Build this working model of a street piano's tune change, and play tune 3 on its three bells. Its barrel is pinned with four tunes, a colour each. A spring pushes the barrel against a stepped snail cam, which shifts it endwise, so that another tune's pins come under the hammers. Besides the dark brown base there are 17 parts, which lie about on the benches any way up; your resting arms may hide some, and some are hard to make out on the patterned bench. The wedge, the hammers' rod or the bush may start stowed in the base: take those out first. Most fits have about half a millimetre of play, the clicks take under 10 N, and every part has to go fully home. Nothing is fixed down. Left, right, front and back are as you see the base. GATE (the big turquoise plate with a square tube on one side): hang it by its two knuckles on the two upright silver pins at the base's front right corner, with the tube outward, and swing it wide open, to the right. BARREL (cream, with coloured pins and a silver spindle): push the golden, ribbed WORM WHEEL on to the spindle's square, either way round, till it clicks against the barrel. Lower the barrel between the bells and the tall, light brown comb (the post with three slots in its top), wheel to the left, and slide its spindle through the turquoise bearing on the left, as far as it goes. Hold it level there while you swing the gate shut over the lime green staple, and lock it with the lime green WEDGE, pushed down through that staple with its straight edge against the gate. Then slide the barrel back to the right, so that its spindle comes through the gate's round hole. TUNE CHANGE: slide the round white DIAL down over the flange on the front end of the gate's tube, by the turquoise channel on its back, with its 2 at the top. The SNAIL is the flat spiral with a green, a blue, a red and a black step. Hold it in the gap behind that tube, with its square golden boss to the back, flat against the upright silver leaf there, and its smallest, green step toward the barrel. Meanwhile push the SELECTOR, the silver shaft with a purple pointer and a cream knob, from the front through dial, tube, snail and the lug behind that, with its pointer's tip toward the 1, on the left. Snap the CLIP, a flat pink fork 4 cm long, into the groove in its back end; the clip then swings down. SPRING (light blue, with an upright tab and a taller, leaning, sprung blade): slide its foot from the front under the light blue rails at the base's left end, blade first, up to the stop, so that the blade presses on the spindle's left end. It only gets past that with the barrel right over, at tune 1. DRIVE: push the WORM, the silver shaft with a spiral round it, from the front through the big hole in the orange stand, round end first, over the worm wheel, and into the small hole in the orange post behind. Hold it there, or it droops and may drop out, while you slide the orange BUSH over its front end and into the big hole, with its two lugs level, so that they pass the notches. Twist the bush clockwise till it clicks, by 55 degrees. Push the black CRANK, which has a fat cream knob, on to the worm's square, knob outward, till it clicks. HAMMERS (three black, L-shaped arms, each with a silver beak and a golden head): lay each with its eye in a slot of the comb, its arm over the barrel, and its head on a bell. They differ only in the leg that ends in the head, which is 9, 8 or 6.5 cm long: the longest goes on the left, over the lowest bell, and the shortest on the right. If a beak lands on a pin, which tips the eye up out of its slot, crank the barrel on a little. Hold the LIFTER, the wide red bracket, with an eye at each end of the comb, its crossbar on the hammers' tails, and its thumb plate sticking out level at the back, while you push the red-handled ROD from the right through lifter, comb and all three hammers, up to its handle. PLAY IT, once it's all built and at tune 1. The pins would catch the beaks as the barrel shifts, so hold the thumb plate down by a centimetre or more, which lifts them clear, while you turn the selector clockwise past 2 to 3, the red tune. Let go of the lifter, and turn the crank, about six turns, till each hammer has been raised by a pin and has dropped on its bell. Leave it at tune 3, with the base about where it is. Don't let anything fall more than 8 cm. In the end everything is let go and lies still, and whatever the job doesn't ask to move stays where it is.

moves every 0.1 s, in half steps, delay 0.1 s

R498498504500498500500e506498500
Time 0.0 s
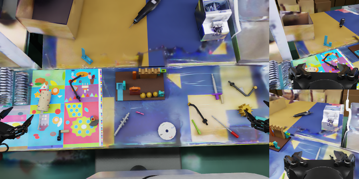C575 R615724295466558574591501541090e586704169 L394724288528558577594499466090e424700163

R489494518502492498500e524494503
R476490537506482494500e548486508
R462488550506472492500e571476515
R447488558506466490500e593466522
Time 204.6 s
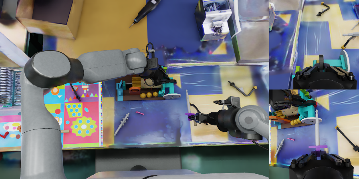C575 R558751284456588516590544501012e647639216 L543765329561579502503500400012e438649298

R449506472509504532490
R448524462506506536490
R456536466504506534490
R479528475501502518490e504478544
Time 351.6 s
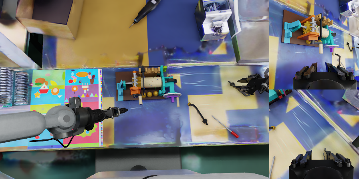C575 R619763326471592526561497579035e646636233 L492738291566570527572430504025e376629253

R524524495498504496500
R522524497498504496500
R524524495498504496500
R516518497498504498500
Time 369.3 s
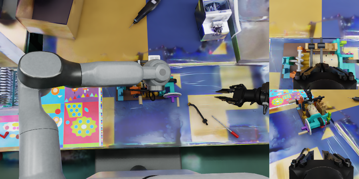C575 R588749311437575521532500595025e647636222 L518754328498596527600501505007e435649297

R502504496
R500504496
R500502496
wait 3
L500498502
L500498504
L500498504
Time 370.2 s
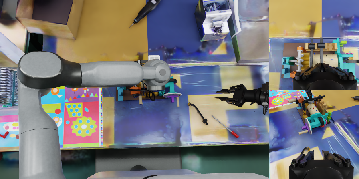C575 R588750310437575521532501595025e647636222 L518754328498596527600501505007e435649297

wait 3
L500506502
L500514502
L500520500
L500522496
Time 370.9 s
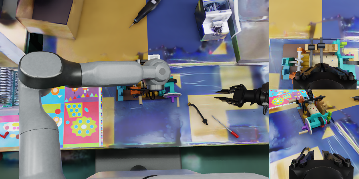C575 R588750310437575521532501595025e647636222 L518755329498596527600501505007e435649297

L500518498
L500516498
L500514500
L500510498
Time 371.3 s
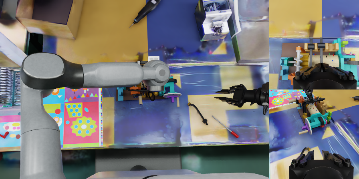C575 R588750310437575521532501595025e647636222 L518758329498596527600501505007e436651297

L500510498
L500512498
L500514498
L500512498
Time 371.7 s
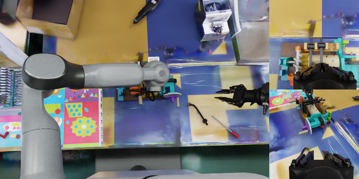C575 R588750310437575521532501595025e647636222 L518759329498596527600501505007e436652297

L500508498
L500504498
hold
L500504498
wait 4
R493514486498514500500 L498502498
R487526471496530498500 L498502496
